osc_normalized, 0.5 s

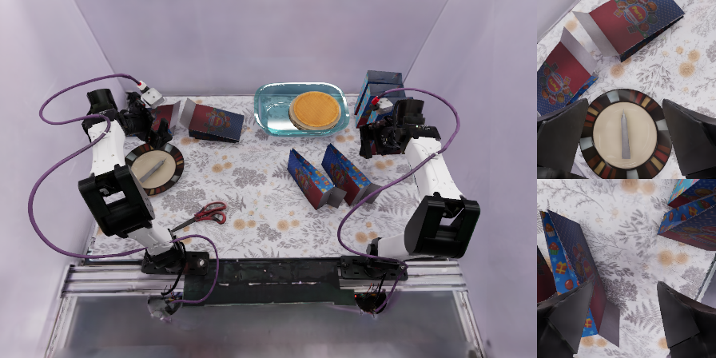R 342 -304 172, 60 20 -78, 35 -94 3, 75. L 375 371 201, 67 -48 -56, -64 -76 -13, 91. Camera -220 27 942, 49 0 -87, 2 -100 1

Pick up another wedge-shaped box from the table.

[-0.109, 0.241, 0.086, -0.092, 0.262, 0.196, -0.72, 0.000, 0.000, 0.000, 0.000, 0.000, 0.000, -0.99]
